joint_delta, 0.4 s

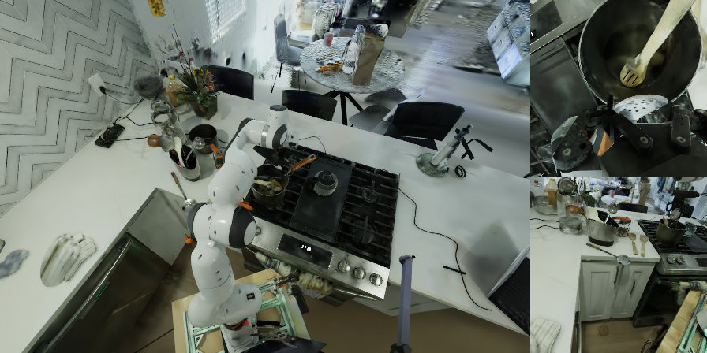R joints -6 21 -36 -84 8 95 23, 499 -382 186, -14 0 -99, 91 40 -13, 69. Camera -124 -105 1097, 54 -18 -82, -31 -95 0

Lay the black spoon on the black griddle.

R547424495486456460542459
